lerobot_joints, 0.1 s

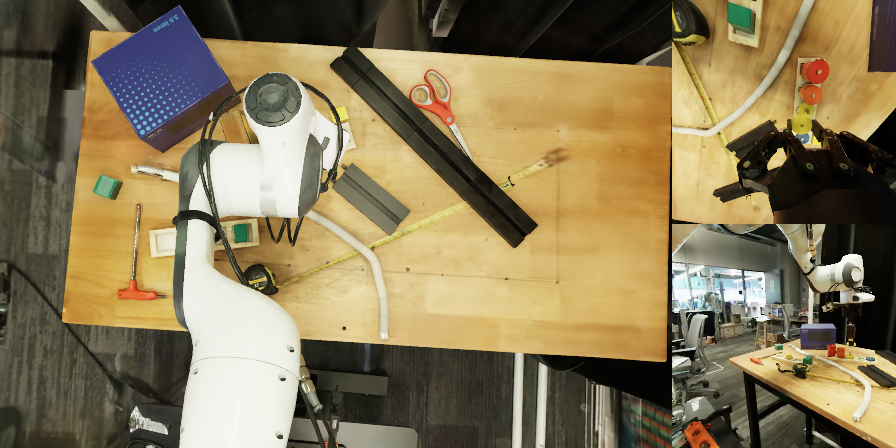R joints 4 41 -2 -81 -2 123 68, 732 31 89, 2 -3 -100, 91 42 1, 35. Camera 547 -51 1023, 6 1 -100, 12 -99 0
{"j1.pos": 4.3, "j2.pos": 40.5, "j3.pos": -1.6, "j4.pos": -81.1, "j5.pos": -1.7, "j6.pos": 122.9, "j7.pos": 68.4, "grip.pos": 43}

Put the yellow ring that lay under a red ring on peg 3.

{"j1.pos": 3.8, "j2.pos": 45.5, "j3.pos": -0.7, "j4.pos": -75.0, "j5.pos": 0.0, "j6.pos": 120.6, "j7.pos": 68.2, "grip.pos": 0}
